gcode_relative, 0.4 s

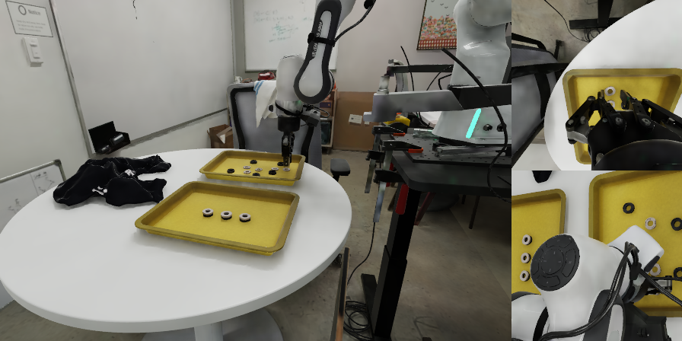R 497 -20 33, 0 -1 -100, 4 100 -1, 39. Camera 403 872 342, 21 -91 -36, -97 -22 -1

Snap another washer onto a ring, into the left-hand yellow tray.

G91 G1 X-3.3 Y-0.1 Z-6.1 A0.0 B0.0 C0.0 S38.3
